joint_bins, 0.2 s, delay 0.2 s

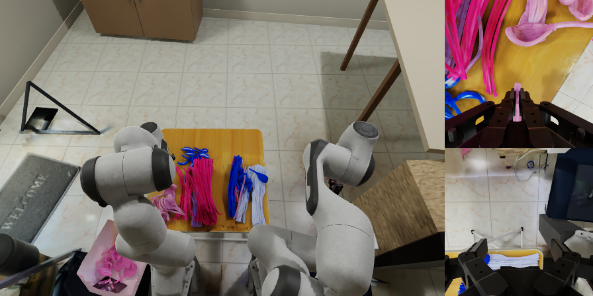R joints -14 -47 -19 -155 -14 108 23, 249 -389 307, -1 2 -100, -100 2 1, 85. L joints -9 3 19 -152 -3 155 121, 416 285 85, 0 0 -100, -44 90 0, 5. Camera -198 -19 1247, 53 2 -85, 2 -100 -1

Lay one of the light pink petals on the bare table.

128 128 128 128 128 128 128 255 124 112 124 134 139 107 104 1
